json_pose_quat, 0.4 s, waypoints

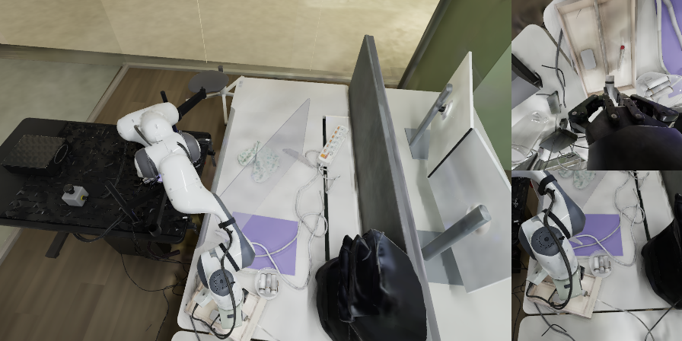R 639 459 106, 4 8 -100, -86 52 1, 19. Camera 823 548 1266, -58 -6 -81, -11 99 0
{"arm": {"position": [0.639, 0.459, 0.106], "rotation": [0.037, -0.490, 0.870, 0.025], "gripper": 0.019}}

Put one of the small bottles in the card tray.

{"arm": {"position": [0.662, 0.450, 0.031], "rotation": [0.038, -0.595, 0.803, 0.012], "gripper": 0.000}}
